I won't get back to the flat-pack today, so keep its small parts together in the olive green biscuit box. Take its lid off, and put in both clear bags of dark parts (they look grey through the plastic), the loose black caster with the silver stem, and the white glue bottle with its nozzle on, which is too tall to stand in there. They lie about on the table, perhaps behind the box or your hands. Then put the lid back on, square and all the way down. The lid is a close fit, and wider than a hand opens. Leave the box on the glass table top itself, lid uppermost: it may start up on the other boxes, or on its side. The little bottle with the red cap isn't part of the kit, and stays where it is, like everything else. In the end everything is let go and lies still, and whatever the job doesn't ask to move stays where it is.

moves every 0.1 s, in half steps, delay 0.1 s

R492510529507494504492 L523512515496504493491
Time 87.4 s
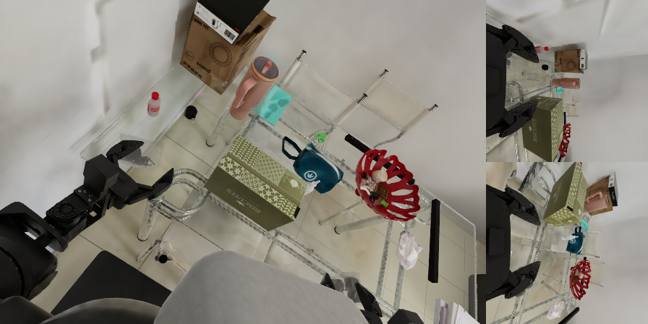C557 R632660257521559578597498476093e564651160 L508657325559525577580498440093e425635202

R486520558512486510492 L546522527492508485491
R478534585519484520476e511512536 L567536544487512480476e507552585
R476538601525482523480e513512541 L579542551484514475480e506552604
R480538588525488528469 L568540546488516478469
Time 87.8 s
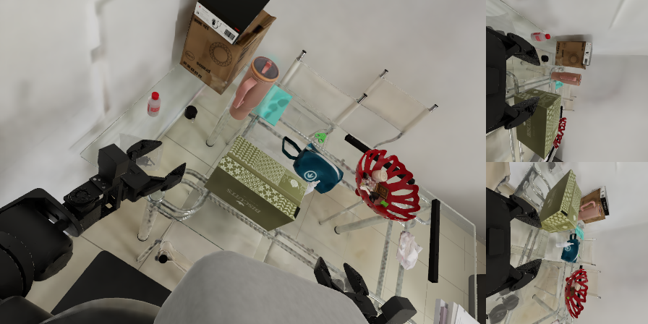C557 R628665273505549587599510488073e564653166 L521664332568522570573480435072e428643214

R483534574525492528478 L558534537488516478478
R486526565525498528469e495506532 L545530531486514482469e503520571
R491524556525504530478e498504522 L540528528486514482478e495512571
R486524556523504529470 L542528526485514481469
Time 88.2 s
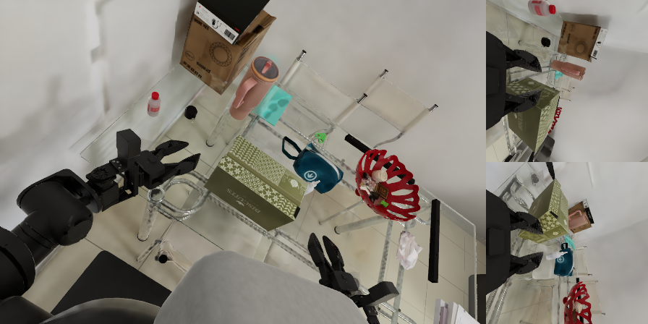C557 R625670286495531595595531494038e563654174 L531669338579517559561463430038e432649229

R480524565522502531479 L548530528481512480478
R477520577522500531470 L557528535481510478470
R475524580523500529478e522502533 L564528539482510476478e543516570
R482516551514500516488e515500519 L539518525488506484488e520506549
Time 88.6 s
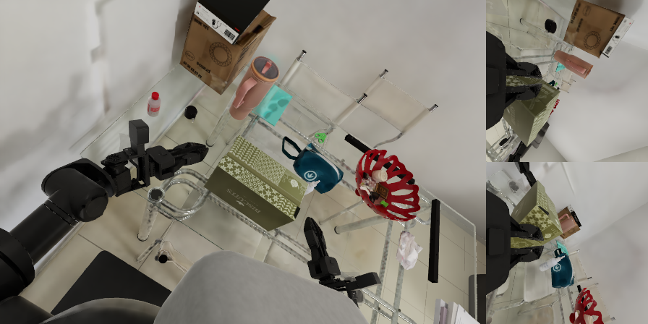C557 R622674301492512599586551500000e563655180 L543674344586510551547444432000e437652239

R491514516 L512510510
L499504502
hold
hold
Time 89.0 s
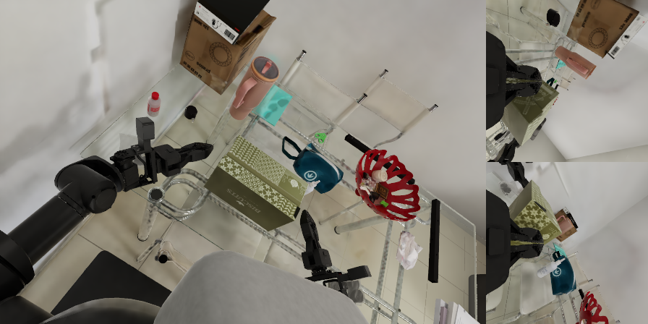C557 R620675303491511599585553501000e565655182 L544676345586510550545442432000e439653244

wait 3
R496500507 L508502500
R491500516 L518502501
R482502528e518498495 L533502501
R475504537e522498494 L543502502e512502524
R472508527 L540500499e504500524
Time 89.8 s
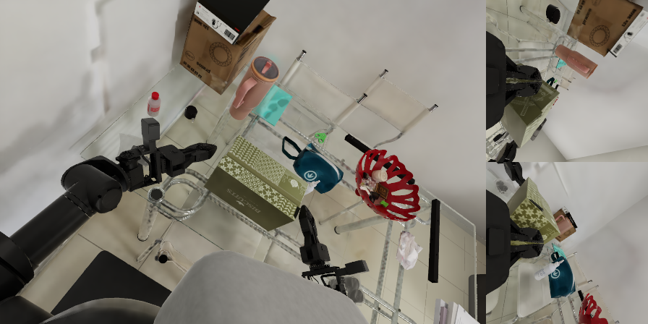C557 R619675308492511599585553501000e566655182 L548676345586510550546442432000e441653245

R474504520 L532504490
R479500515 L524504488
R477500514e517496482 L522502489
R485498508e522496479 L514500494e498498508
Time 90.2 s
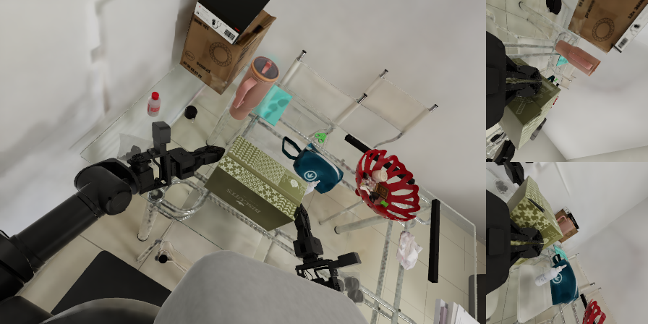C557 R615676312492511599585553501000e567655182 L554676344586510550546442432000e442653248

R484506500 L510500494e493498509
R485506500 L509502490
R485504500 L507502491
R485504502 L507502491
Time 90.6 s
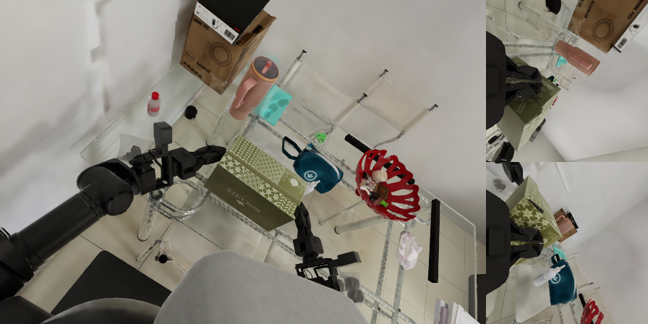C557 R615675312493511599585552500000e569655178 L555676345586510550546443432000e441653248

R485504502 L507502491
R485504502 L507502491
R485504502 L507500491
R473504501 L504500487
R462504502 L501502482
R443504497e498496468 L482500476
R427504492499494504500e500494456 L466500472
R415504485499490504500 L457498469e449484482
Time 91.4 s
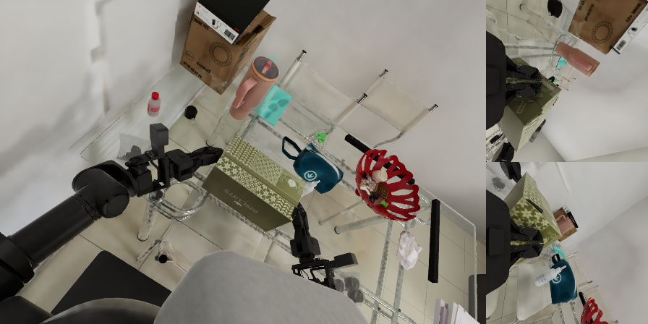C557 R611676310495512599585552498000e568654174 L550677343585510551547443433000e438652246

R413502484501492504500 L455496469e449482482
R420502490499494504500 L459494474
R428500497499496504500e504492464 L467494478498502499500
R449494513496494507500e531492478 L487490494495502503500
